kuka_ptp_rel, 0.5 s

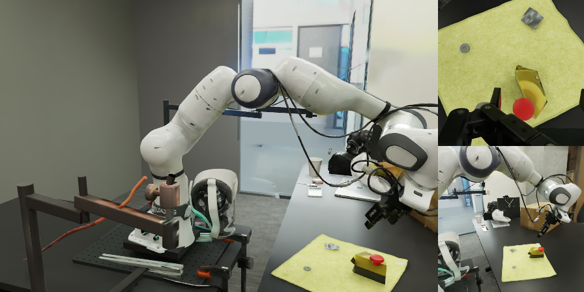R joints 5 43 -5 -78 25 97 38, 629 110 172, -37 38 -85, 73 69 -1, 83. Camera 530 -941 613, -35 91 -21, 93 36 0

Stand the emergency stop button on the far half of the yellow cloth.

PTP_REL {A1 0.00, A2 0.11, A3 -0.07, A4 0.15, A5 -0.08, A6 -0.06, A7 0.10}
GRIP(83.8)
